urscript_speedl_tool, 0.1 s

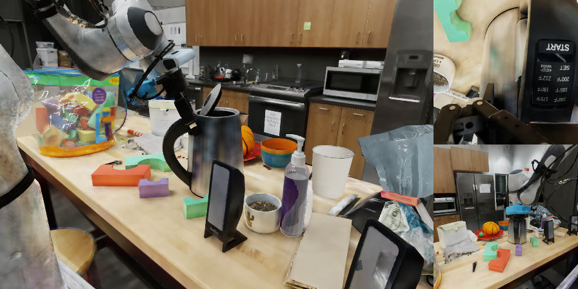R -53 208 710, 42 91 6, -16 1 99, 88. Camera 375, 0 33 95, 100 1 0

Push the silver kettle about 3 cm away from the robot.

speedl(in_tool([0.000, 0.000, 0.000, 0.00, 0.00, 0.00]), a=5)
rq_move(0)
